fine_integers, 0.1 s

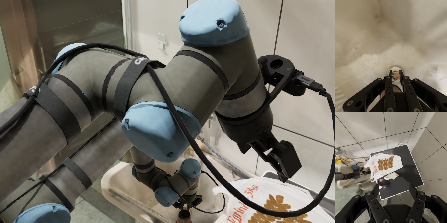R 370 -282 771, 49 1 -87, 1 -100 0, 87. L 634 302 24, 14 27 -95, 89 -45 0, 23. Camera -40 -605 1163, 47 72 -51, 84 -54 0
36996,-28203,77074,-30364,-154,-7903,8694,63418,30197,2358,-25174,-15450,-3975,2322

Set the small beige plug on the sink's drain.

36997,-28207,77077,-30365,-153,-7904,8760,63418,30196,2358,-25174,-15450,-3975,1331
